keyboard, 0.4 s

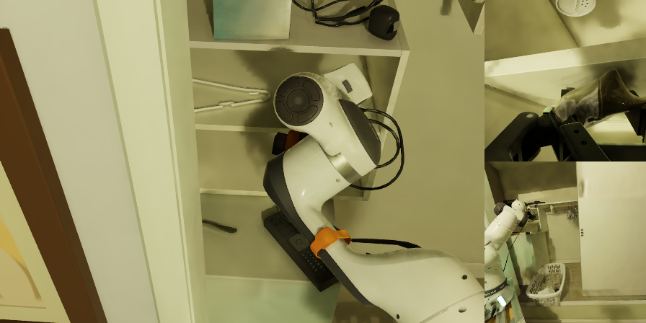R 184 635 821, 30 60 74, -93 -1 38, 51. Camera 1658, 1 69 72, 100 -1 0

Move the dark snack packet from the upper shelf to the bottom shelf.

> a3 r18 s11 x1
